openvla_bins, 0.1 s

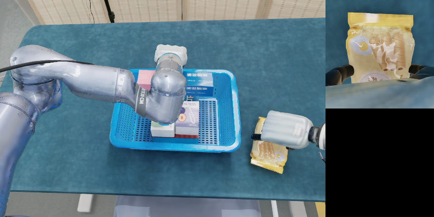R 303 94 707, 9 52 85, -93 -25 25, 70, tips -10 86 127, -21 144 141, -24 80 87, -36 83 68, -53 81 63. L 46 -82 726, 29 58 76, 9 -81 58, 46, tips 3 90 122, 19 130 142, 23 75 89, 35 81 71, 51 82 61. Camera 712, -7 -54 -84

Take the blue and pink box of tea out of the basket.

128 129 130 128 128 128 61 128 128 128 128 128 128 128 128 128 128 128 128 128 128 128 128 127 127 128 128 128 0 128 128 128 128 128 128 128 128 128 128 128 128 128 128 128
